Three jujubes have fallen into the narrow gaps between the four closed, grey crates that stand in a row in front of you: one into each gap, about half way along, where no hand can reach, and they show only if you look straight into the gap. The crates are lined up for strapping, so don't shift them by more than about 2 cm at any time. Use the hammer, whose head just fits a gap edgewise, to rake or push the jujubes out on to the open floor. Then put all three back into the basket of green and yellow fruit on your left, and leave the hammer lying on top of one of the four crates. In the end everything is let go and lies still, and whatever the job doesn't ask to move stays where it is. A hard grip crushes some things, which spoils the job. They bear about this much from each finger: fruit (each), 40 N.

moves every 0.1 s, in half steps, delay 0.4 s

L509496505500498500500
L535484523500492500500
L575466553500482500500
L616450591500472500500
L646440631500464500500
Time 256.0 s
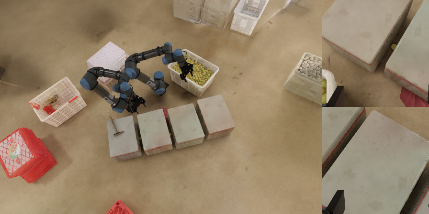C563 R431901441535588468432500427088 L544897519536587466430501428088

L668434677500458500500
L679432724500452500500
L616458658500468500500
L612460693500464500500
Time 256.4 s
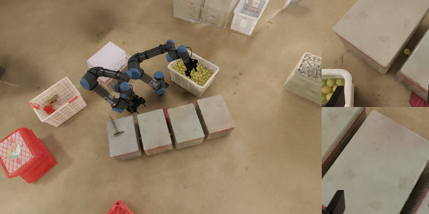C563 R431901441535588468432500427088 L558891530540587471439501421088

L611462751500456500500
L599464731500460500500
L573478757500460500500
L549482809500454500500
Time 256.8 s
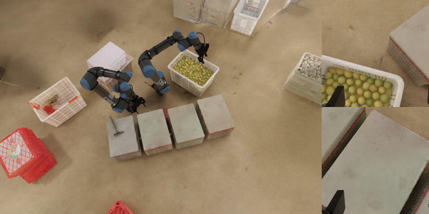C563 R431901441535588468432500427088 L585881563546587481461501408088

L543484784500458500500
L504500794499458502500
L464510831500454500500
L464508803500458500500
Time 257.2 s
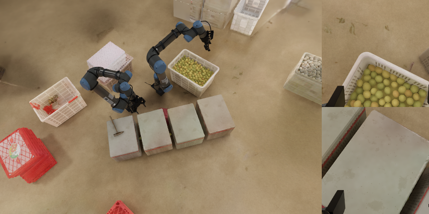C563 R431901441535588468432500427088 L601875606549587494485502401088

L426520790500460500500
L383528807500458500500
L389526778500462500500
L367536747500464500500
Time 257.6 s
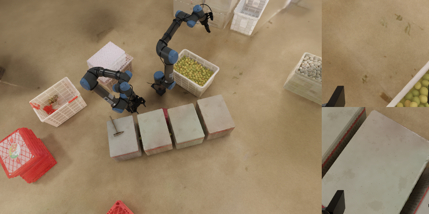C563 R431901441535588468432500427088 L601875666549587508514501401088

L338540742500464500500
L350536718500466500500
L350540677500472500500
L341542659500472500500
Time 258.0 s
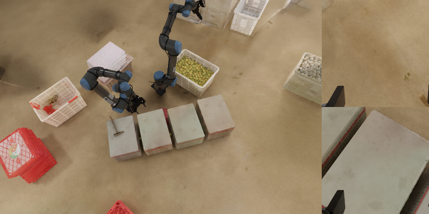C563 R431901441535588468432500427088 L584879713546587519536501407088

L356534643500476500500
L380530604500480500500
L400526579500484500500
L398526579500484500500
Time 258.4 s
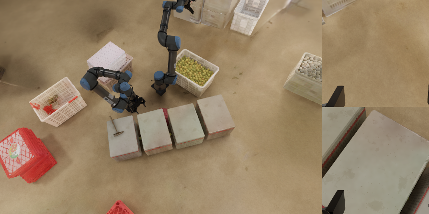C563 R431901441535588468432500427088 L557886751541587528554502416088

L454512535500494500500
L489504507
hold
hold
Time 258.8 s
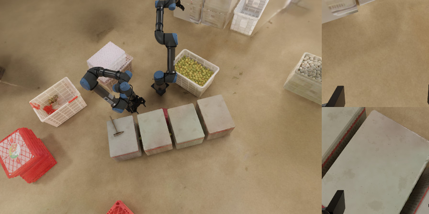C563 R431901441535588468432500427088 L533892772537587533565502424088

L500496500
L500496500
L500496500
hold
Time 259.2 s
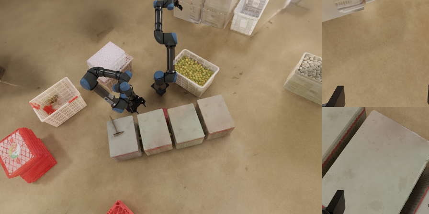C563 R431901441535588468432500427088 L530893775536587534566501425088

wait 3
R499498504
R496492517502496501500
R490482538502490501500
R481470559503484503500
R468462577503480503500
R452458588503476505500
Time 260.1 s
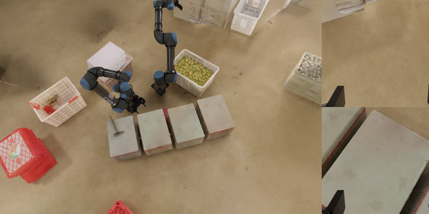C563 R431901441535588468432500426088 L530893775536587534566502425088

R435458597503472505500
R415462596503468505500
R395466592503464505500
R376474580505462507500
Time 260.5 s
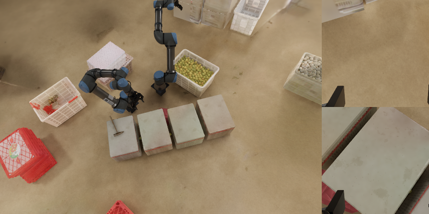C563 R427896452536590474440500420088 L530893774536587534566502425088

R358484565504462508500
R344500544504462508500
R334516518502460510500
R332532488502458510500
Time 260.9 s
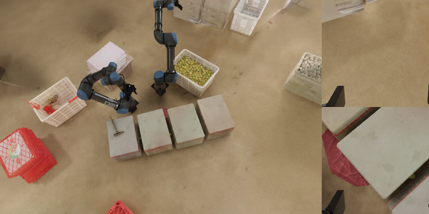C563 R414890467537591482455500411088 L530893774536587534566502425088

R336546461501460508500
R344562438501460508500
R360574418501462508500
R379586402501464508500
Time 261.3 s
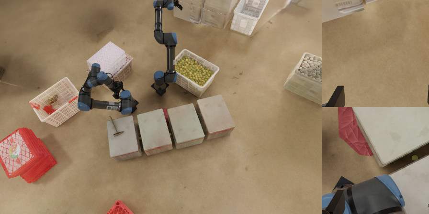C563 R387889476534594493478501403088 L530893774536587534566502425088

R399590393499466507500
R419594391498470506500
R438590396498472506500
R456586405499476504500
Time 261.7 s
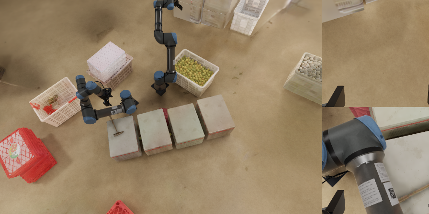C563 R358899467529596501503500400088 L530893774536587534566502425088

R470572419499480504500
R482556439500486503500
R490534461499492502500
R495516483
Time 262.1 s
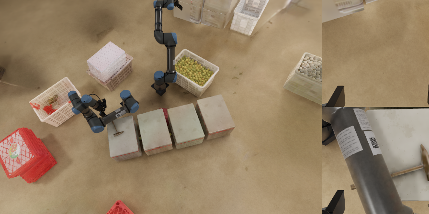C563 R341918445524597506524500403088 L530893774536587534566502425088

R498504496
hold
hold
hold
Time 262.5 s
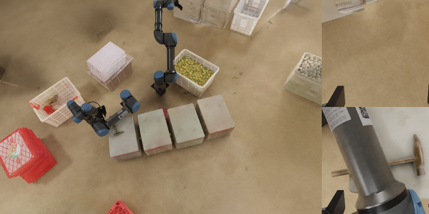C563 R338927435521597507532500405088 L530893774536587534566502425088

R499500502
R498496506500498500500
R497488513498496499500
R498480522495492496500
R499472530493490497500
R498468537491486495500
R500462541489484494500
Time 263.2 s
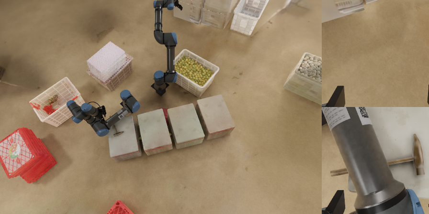C563 R338927436522597507533500406088 L530893774536587534566502425088

R501458547488482493500
R505456548487480494500
R507454552484478495500
R513452551481476495500
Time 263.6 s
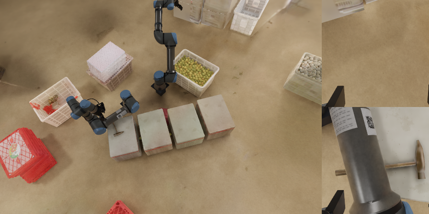C563 R337923440524597505538496408088 L530893774536587534566502425088

R515448551480476496500
R519448549478476498500
R524448547478476498500
R528452545476474498500
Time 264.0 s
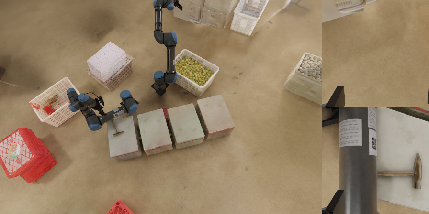C563 R338915450529596500550485415088 L530893774536587534566502425088

R533452539474474500500
R535454533473474504500
R537456527473474504500
R538458523474474507500
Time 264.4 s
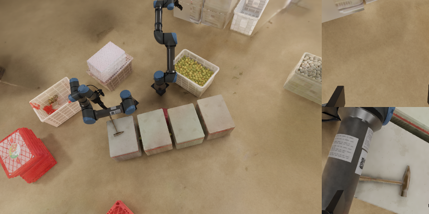C563 R341906458532595492562473426088 L530893774536587534566502425088

R539462516474474507500
R539464509473476511500
R536468503474476513500
R534470499476478514500
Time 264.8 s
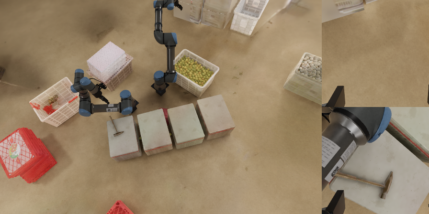C563 R347898464533593482573463443088 L530893774536587534566502425088

R533474494477478515500
R530476488479480516500
R525480484480482515500
R522482482483482515500
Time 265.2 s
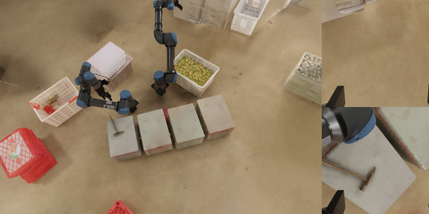C563 R354891466531591471583460462088 L530893774536587534566502425088

R519486482483484515500
R517488483486486517500
R513490484489490514500
R511492483490490512500
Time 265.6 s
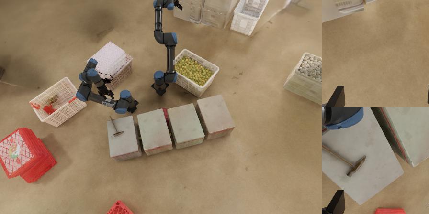C563 R358887464527589463590463478088 L530893774536587534566502425088

R508494486492492509500
R506498489494494508500
R505498494498496506500
R504500495
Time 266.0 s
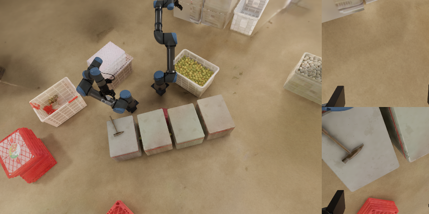C563 R361885461522588457595470488088 L530893774536587534566502425088

hold
hold
hold
hold
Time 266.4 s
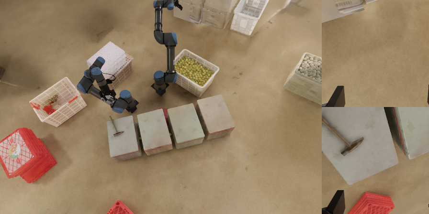C563 R361884460520587455596474493088 L530893774536587534566502425088

R503500500
R508502499502500504500
R517504495504498511500
R526512490507496516500
R529518483509494520500
R530526473512494523500
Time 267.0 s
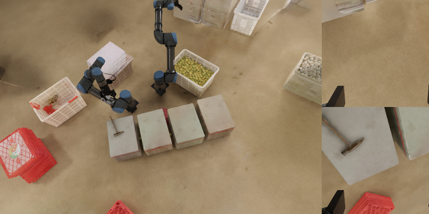C563 R362884459520587455596474493088 L530893774536587534566502425088

R525532459517494524500
R518546443521492522500
R510556436522490518500
R495566427523490516500
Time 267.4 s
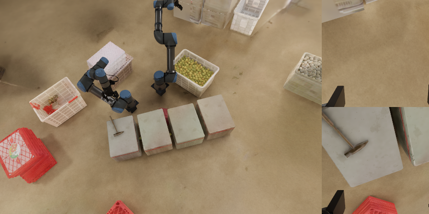C563 R366886457512590459599484495088 L530893774536587534566502425088

R479574424524492512500
R465580423525490507500
R451582430523492503500
R444580439521492499500
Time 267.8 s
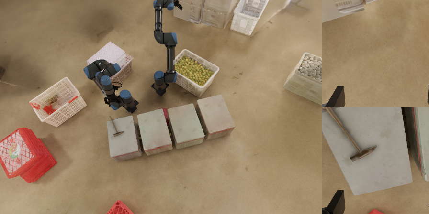C563 R370892449502595469600497498088 L530893774536587534566502425088

R442574451517494498500
R446566462514494496500
R456550472508496496500
R471532485505498497500
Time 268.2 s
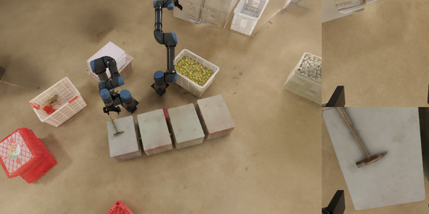C563 R363908434498599485600502504088 L530893774536587534566502425088

R487514494
R497506500
hold
hold
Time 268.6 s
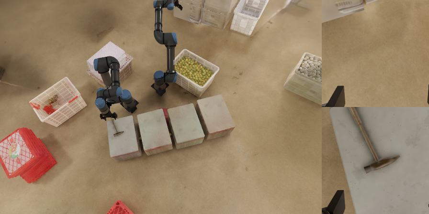C563 R355918427501600493600500507088 L530893774536587534566502425088

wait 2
R497504500498498499500
R489516504498496496500
R480534509499494492500
R468552518497492487500
R458568523494488485500
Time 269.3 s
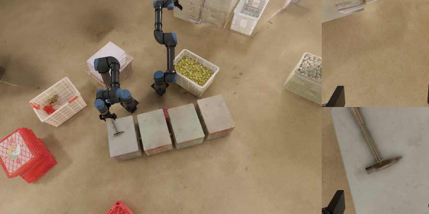C563 R353920427501600494600499508088 L530893774536587534566502425088

R449580531491486482500
R446588538487484482500
R444592547481482479500
R445594556475482483500
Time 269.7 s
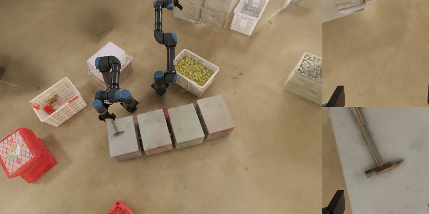C563 R349926429507599492599494512088 L530893774536587534566502425088

R449594564471482485500
R455590569468484489500
R461584574465482492500
R471574574464484497500
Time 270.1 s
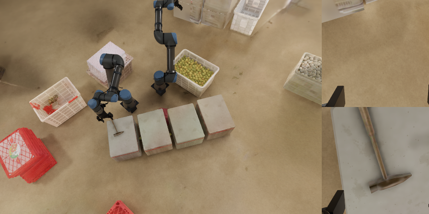C563 R339942436520597485596484523088 L530893774536587534566502425088

R479566573463486501500
R487556567466490504500
R494546559469492506500
R498536547475492508500
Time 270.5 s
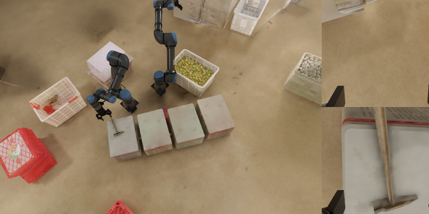C563 R331958448529590468592484537088 L530893774536587534566502425088

R502526535481494508500
R502516522488496506500
R501506511
hold
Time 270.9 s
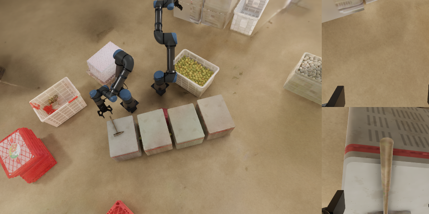C563 R329968459530584454589493545088 L530893774536587534566502425088

hold
hold
hold
R501510496495500496460
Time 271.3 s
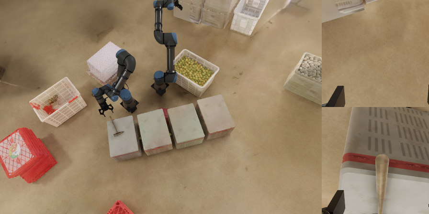C563 R329971464528580447588500547088 L530893774536587534566502425088

R503522490491500495460
R504532488488500493460
R504532488489500494475
R503532490489500494491
R504532488489500494500
